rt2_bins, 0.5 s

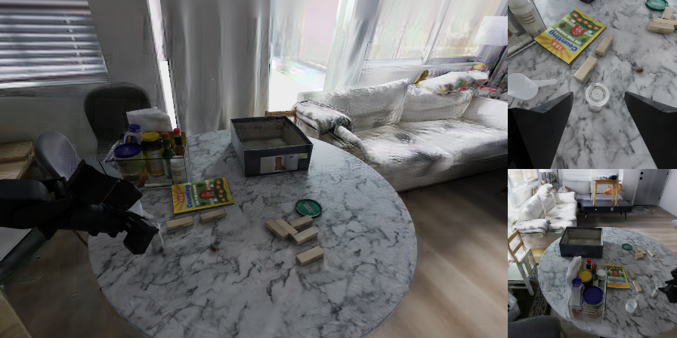R 341 -67 109, 69 -1 -72, -2 -100 0, 62. Camera 136 -512 561, 69 46 -56, 57 -82 3

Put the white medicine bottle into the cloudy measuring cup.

0 133 128 119 129 129 128 95
